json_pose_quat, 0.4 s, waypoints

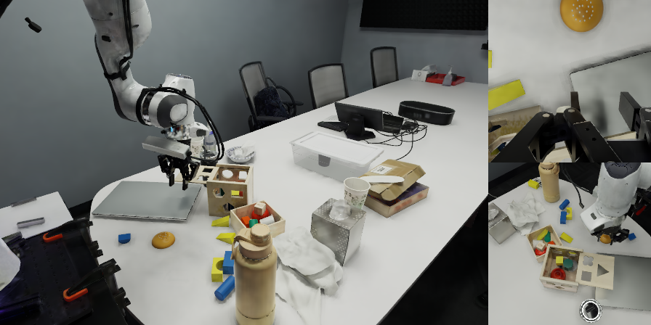R 500 141 151, -10 6 -99, -49 87 10, 46. Camera 126 -650 646, 57 69 -44, 77 -64 -1
{"arm": {"position": [0.500, 0.141, 0.151], "rotation": [0.044, 0.254, -0.965, -0.040], "gripper": 0.046}}

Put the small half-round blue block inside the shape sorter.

{"arm": {"position": [0.398, 0.157, 0.126], "rotation": [0.057, -0.015, -0.998, -0.019]}}
